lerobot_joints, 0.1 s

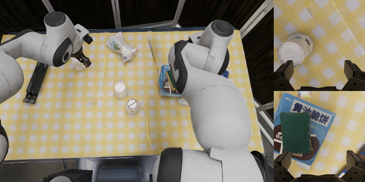R joints 20 16 -28 -119 10 132 -82, 577 -325 170, 0 0 -100, 39 -92 0, 85. L joints 20 24 -25 -114 16 135 -26, 612 208 132, 2 2 -100, -56 -83 -3, 76. Camera 209 -91 1012, 29 2 -96, 6 -100 0
{"right_j1.pos": 20.1, "right_j2.pos": 15.9, "right_j3.pos": -28.4, "right_j4.pos": -118.8, "right_j5.pos": 10.3, "right_j6.pos": 132.3, "right_j7.pos": -82.1, "right_grip.pos": 100, "left_j1.pos": 19.8, "left_j2.pos": 23.9, "left_j3.pos": -25.3, "left_j4.pos": -113.6, "left_j5.pos": 16.1, "left_j6.pos": 135.2, "left_j7.pos": -25.7, "left_grip.pos": 90}

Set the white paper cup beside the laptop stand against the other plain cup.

{"right_j1.pos": 20.1, "right_j2.pos": 15.9, "right_j3.pos": -28.4, "right_j4.pos": -118.8, "right_j5.pos": 10.3, "right_j6.pos": 132.3, "right_j7.pos": -82.1, "right_grip.pos": 100, "left_j1.pos": 22.5, "left_j2.pos": 30.1, "left_j3.pos": -24.8, "left_j4.pos": -104.9, "left_j5.pos": 16.2, "left_j6.pos": 131.3, "left_j7.pos": -14.3, "left_grip.pos": 90}
